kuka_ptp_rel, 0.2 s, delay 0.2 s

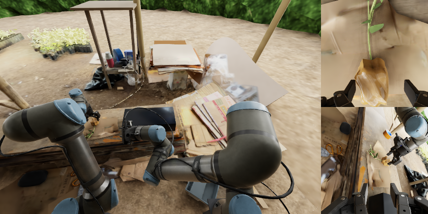R joints -20 -108 -119 13 83 -46, 389 209 232, 39 75 -53, 76 5 64, 45. L joints -63 -121 -95 -53 89 -154, 634 541 45, 0 0 -100, -2 100 0, 87. Camera -57 -26 904, 70 0 -71, -1 -100 -1

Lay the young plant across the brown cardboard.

R: GRIP(45.0)
L: PTP_REL {A1 -0.03, A2 1.63, A3 1.14, A4 -2.84, A5 -0.02, A6 -0.04}
L: GRIP(87.2)
